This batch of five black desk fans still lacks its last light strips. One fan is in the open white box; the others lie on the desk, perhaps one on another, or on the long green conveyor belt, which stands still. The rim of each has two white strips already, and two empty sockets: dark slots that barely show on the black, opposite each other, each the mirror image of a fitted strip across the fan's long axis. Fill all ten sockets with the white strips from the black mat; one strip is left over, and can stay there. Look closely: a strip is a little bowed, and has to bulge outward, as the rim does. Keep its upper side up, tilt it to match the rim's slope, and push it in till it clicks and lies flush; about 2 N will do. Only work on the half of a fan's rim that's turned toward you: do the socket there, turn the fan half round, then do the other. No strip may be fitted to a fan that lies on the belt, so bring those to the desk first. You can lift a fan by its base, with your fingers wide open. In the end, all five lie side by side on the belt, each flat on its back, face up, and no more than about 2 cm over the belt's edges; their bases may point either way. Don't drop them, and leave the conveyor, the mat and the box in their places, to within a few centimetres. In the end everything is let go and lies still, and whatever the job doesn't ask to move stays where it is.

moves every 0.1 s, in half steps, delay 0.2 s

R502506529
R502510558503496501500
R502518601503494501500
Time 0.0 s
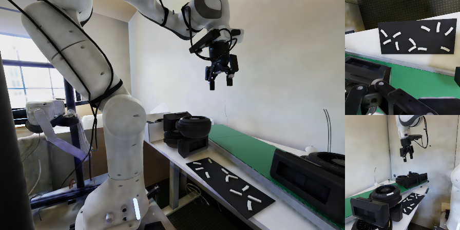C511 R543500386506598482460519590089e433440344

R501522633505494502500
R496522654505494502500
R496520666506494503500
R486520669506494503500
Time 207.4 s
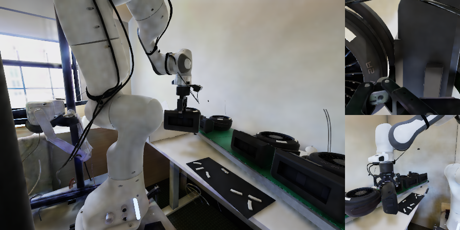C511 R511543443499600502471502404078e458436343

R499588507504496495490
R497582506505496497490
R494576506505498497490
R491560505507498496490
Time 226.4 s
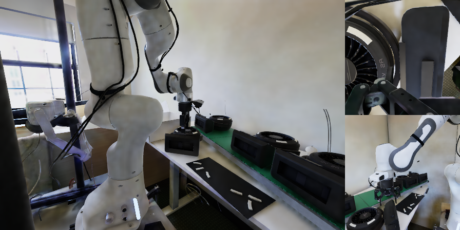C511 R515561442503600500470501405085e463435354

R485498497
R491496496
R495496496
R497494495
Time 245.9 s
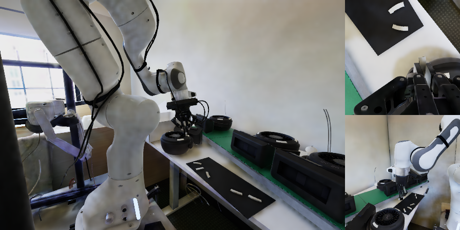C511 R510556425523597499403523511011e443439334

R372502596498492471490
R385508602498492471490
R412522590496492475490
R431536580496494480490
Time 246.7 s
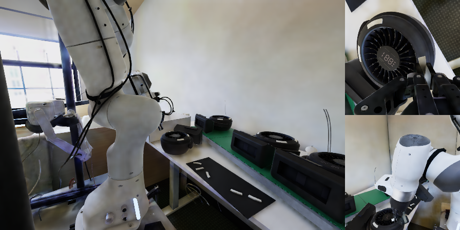C511 R480560446544590499410544500011e443437347

R505518518
R503510514506500499490
R500506513507500496490
R499502512507500496490
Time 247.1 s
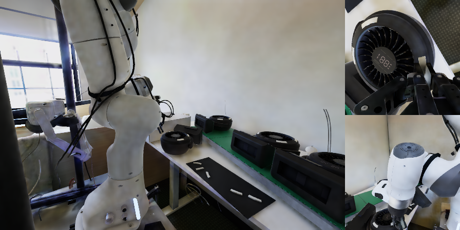C511 R481563447544590497410544500011e445436352

R501502511507500496490
R501502511507500496490
R500504509
R500504504
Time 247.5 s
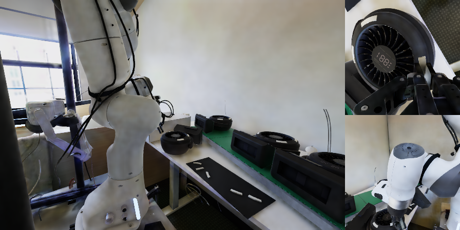C511 R481563448545589498411545501011e445436353

R500504500
hold
hold
hold
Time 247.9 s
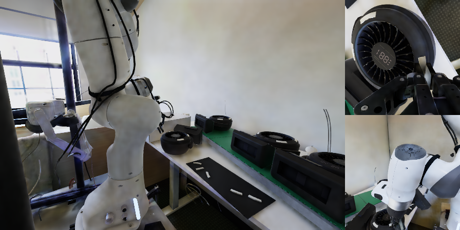C511 R481564449546589500411546502011e446436353

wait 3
R501502497500498500490
R502502499498496501490
R502502499
hold
R503502501
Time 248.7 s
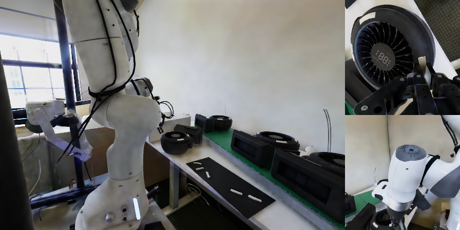C511 R481564449546589500411546501011e446436354

hold
hold
R503504501
R503504501
R503504501
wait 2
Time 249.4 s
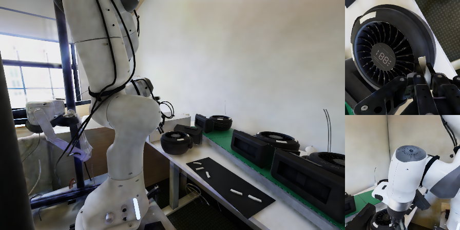C511 R482565449545589500411545500011e446436354

R500502500
hold
R503502501
hold
R503504501
R504508500
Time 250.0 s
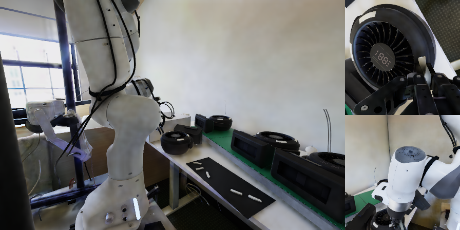C511 R482565449545589500411545499011e446436355

R504510500
R505512497
R504514495
R505514493
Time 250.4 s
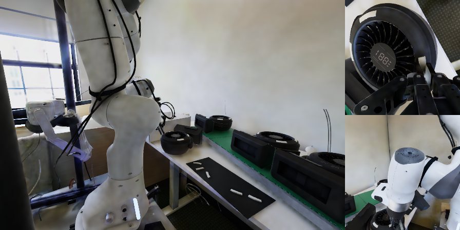C511 R482566449545589500411545498011e447436355

R507514492
R504514491
R505514488
R507518487
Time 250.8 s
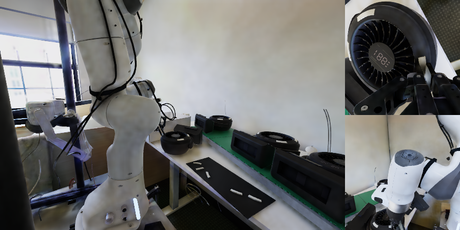C511 R483567449545589500411545498011e447436356

R507516487
R507516487
R507516487
R507516487
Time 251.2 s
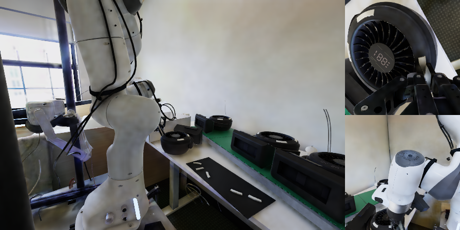C511 R483567449545589501411545499011e447436356

R507516487
R505514488
R502512490
R500508491
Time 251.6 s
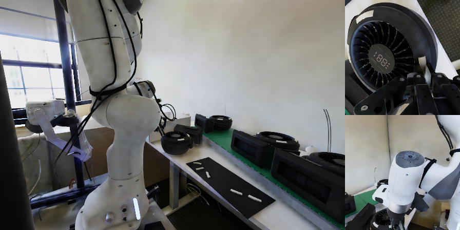C511 R484568449545589501411545499011e448436357

R497504495
R497504495
R498502496500500500514
R499498498500500500509
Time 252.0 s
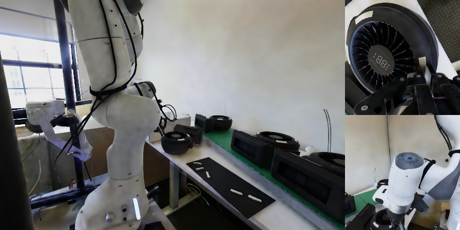C511 R484569448545589500411545499011e448436357

R496488500500500500509
R490472503
R496450514505506504500
R501430522508514507500
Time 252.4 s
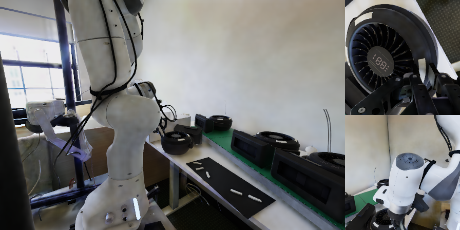C511 R484569448545589500411545498020e448436357

R524416544516530512540
R541412560520544516540
R562428573524564524540
R578448583528580528540
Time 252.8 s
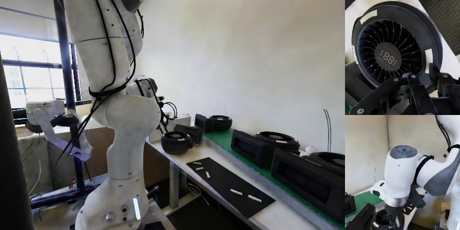C511 R488562452541591501409540513033e448436356

R584470585529598530540
R581488584529608532534
R569498579525614534524
R561498576524616532515
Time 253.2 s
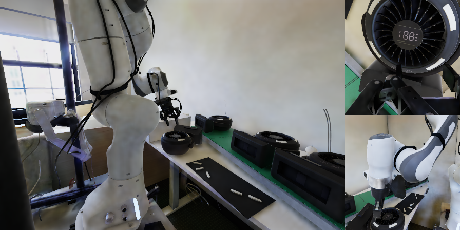C511 R502555461530595502421524557071e454436360

R553494569520616530505
R545492562518618529500
R539488556514620526500
R536486551511620526500
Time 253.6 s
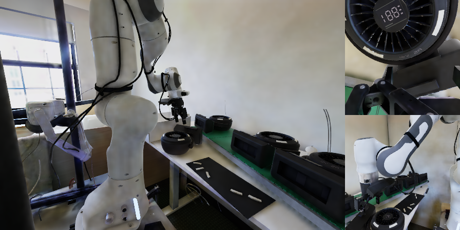C511 R514557469517598501466505594086e464437370

R531490549509616525500
R526492545506610524500
R517502541504590520500
R508510536502574517500
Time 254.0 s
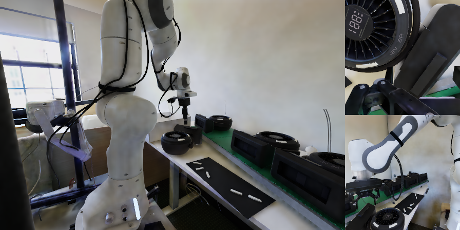C511 R521557473508600500525498597086e471439375

R498518530501550515500
R489520526499532512500
R485510524500518509500
R483498523502510508500
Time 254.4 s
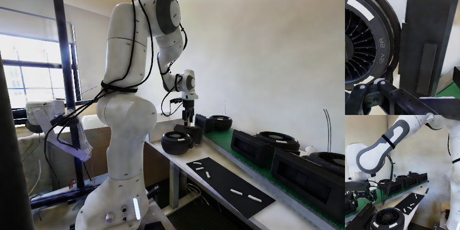C511 R525561475503600499552499585086e476441379

R485488524503506505500
R485482524503504505500
R485482524503504505500
R484482522503504505500
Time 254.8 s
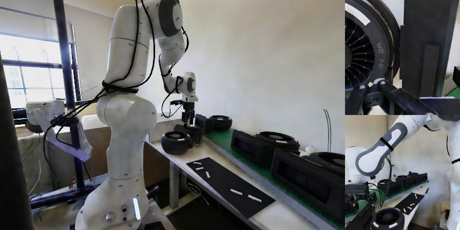C511 R525563475502600499555500584086e477442381

R484486517
R485492510
R490496503
R496500500
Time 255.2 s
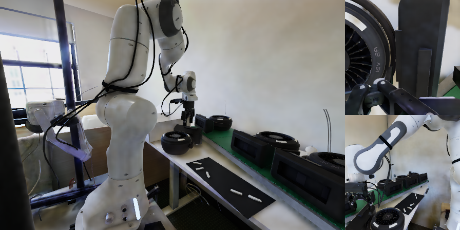C511 R523561478501600501556499583086e477442381

hold
hold
hold
hold
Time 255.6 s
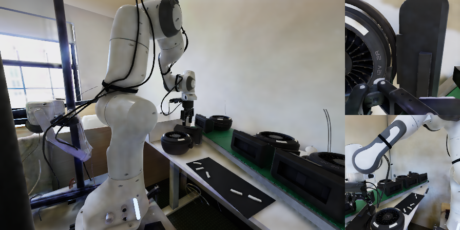C511 R523561478500600500556500583086e477442381

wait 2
R502512499
R502524499
R504538498
R504550500
R505550502
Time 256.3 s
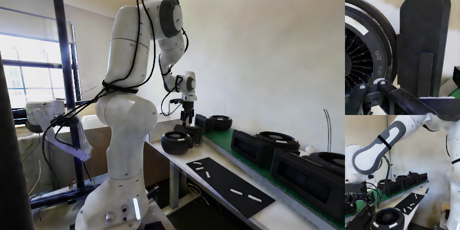C511 R523563478499600499556502583086e478443382

R505548502
R504538500
R506530499502500495500
R505522497503500494500
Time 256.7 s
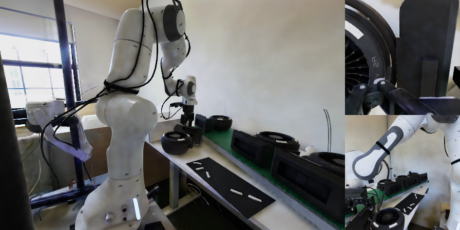C511 R523570478497600499557503582086e480445385

R505520497502498492500
R507516496502498492500
R506516494501498493500
R506512494502498495500
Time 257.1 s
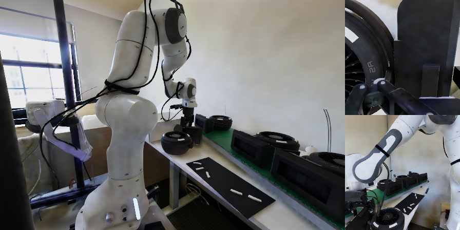C511 R523573479497600499557502582086e482446386

R506508494503498494500
R506506494503498494500
R504504495503498494500
R503504494503498494500
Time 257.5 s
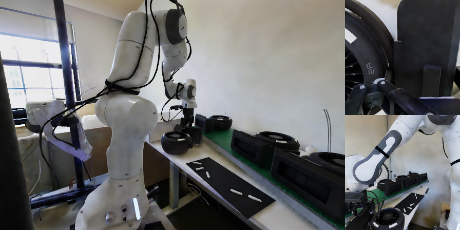C511 R523573479497600499557503582086e482446387

R503504494
R501502493
R501498493
R502494495
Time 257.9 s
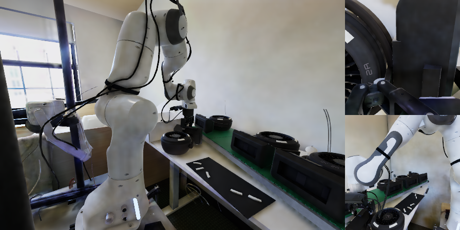C511 R523575479499600500556500583086e482446387

R500492496
R501492497
R501496497
hold
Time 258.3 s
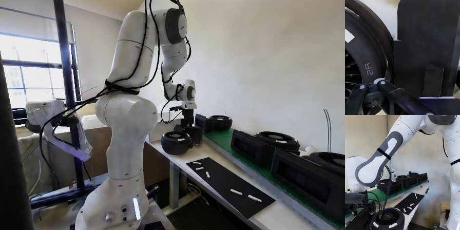C511 R523574478500600500556500583086e482446386

hold
hold
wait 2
R500500500498500501479
R500500500498500501479
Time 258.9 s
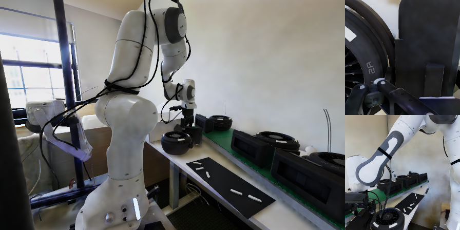C511 R523574478500600500556500583086e481446386

R500500500498500501483
R500502500498500501487
R500502500498500501487
R500502500498500501487
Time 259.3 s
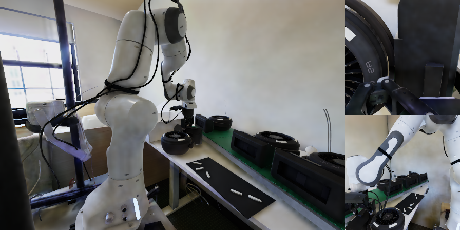C511 R523574478500600501557499582078e481446386

R500502500
R500502500
R500502500
R500502500
R500488500
R501474502
R502450504499500498490
R503428510
R502398512505500497490
R500374513507500496490
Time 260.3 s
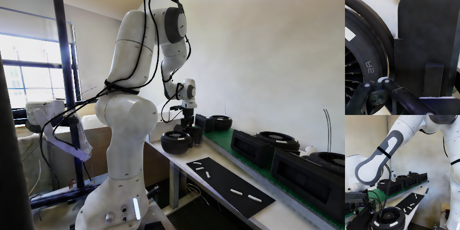C511 R523572477500600498557502582078e480445385

R497350511508500498490
R492334511509500500490
R490326510509498500490
R490324510508496502490
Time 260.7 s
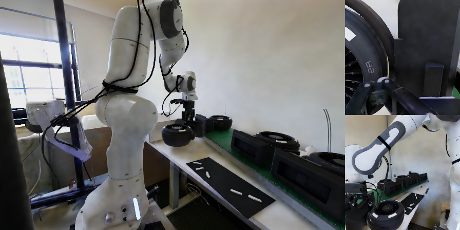C511 R525557477502600497558501582078e476442380

R491336509508488502490
R492348511509482504490
R499374507509462504490
R505392504509446504490
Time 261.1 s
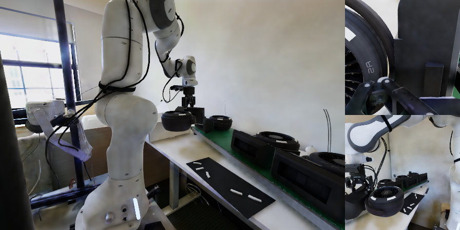C511 R525535476503600497556501583078e470439374

R512420498506422503490
R517436493506406503490
R520452487506394503490
R524460481506386503490
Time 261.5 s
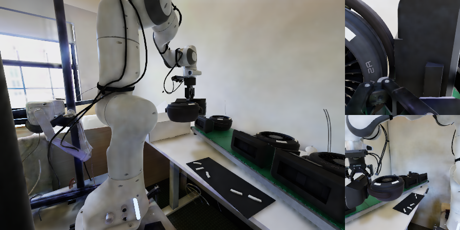C511 R526524474504600497527502596078e468438371

R527464474506382503490
R530468471505380502490
R537470467505380502490
R542472464507380501490
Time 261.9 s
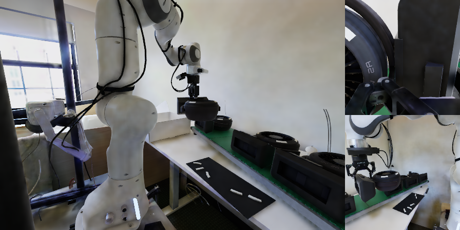C511 R532522469503600497471504596078e468437370

R551472464507380501490
R561472465506380499490
R574472472508380498490
R584472478508382498490
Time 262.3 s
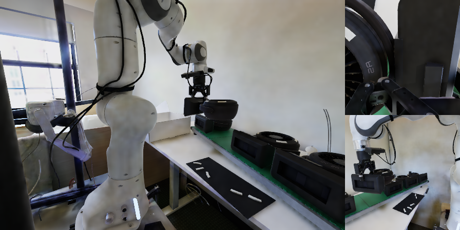C511 R540522462503600497422504562078e469437368

R591472488508390498490
R598472500510398497490
R593474514510414497490
R589478523510426497490
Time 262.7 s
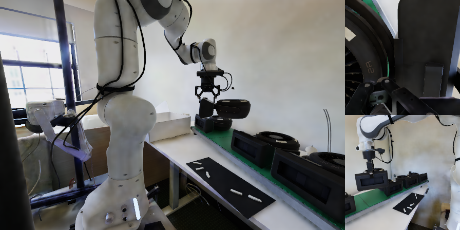C511 R552521455503600497401503512078e471438368

R578492531510444497490
R571506535510458497490
R565526540512470496490
R566542547512480496490
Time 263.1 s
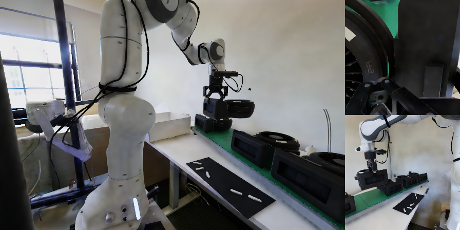C511 R561523453502600497402501483078e476439371

R567554548513486495490
R568560550513490495490
R568562550512492493490
R568560550512494493490
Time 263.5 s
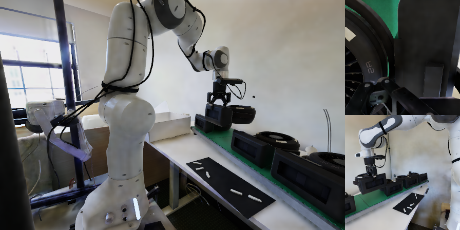C511 R567535455501600497403500477078e483442375

R564556547512494493490
R562550544512494493490
R553538540511492492490
R548528538511492492490
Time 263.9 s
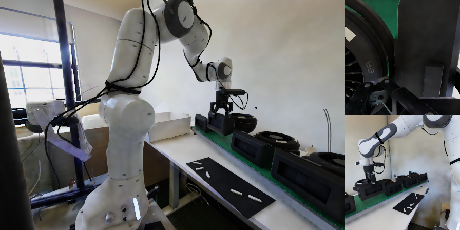C511 R572548457500600497403499477078e489446380

R538516534511494492490
R532510530511494492490
R528502528510494493490
R528498526510494493490
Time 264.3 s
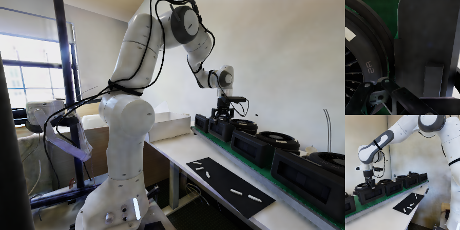C511 R574557458499600497403498477078e493449383

R525494525510494493490
R525494525510494493490
R524494524511494494490
R520498521511494494490
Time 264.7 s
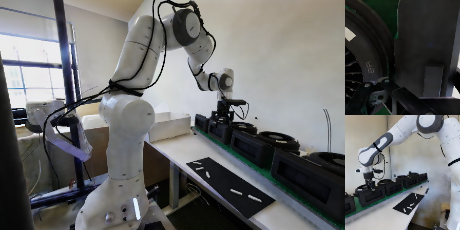C511 R574560458498600496403497477078e494450384

R517504518511494494490
R515510515509494495490
R515510515509494495490
R515510515509494495490
R515510515509494495490
R515510515509494495490
R513508516509494495490
R509504513508496498490
R504500512506498499490
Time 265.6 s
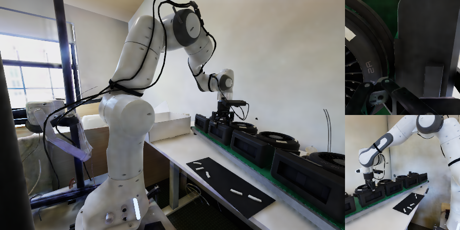C511 R576561458500600498403499475078e494450384

R500500500500500500490
hold
hold
hold
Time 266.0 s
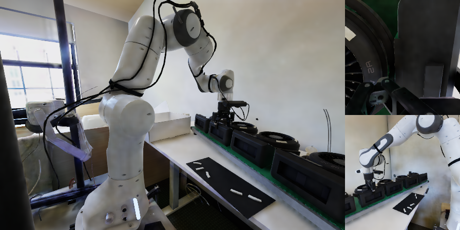C511 R576561458500600498403499475078e495450384

R500500500500500500514
R500500500500500500508
R500500500500500500508
hold
R501494502
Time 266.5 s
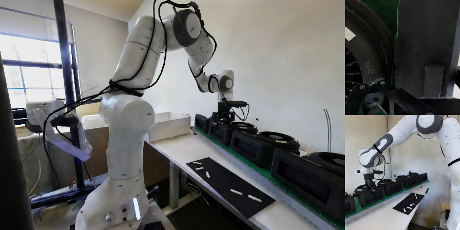C511 R576562458500600498403499475087e495451384

R501494502
R501494502
R501494502
R501494502
R500494500
R498494501
R498496501
R497486499
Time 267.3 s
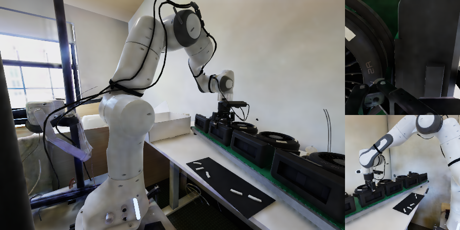C511 R576561458500600498403499475086e495451384

R497476499
R498456496
R496438493
R494424472
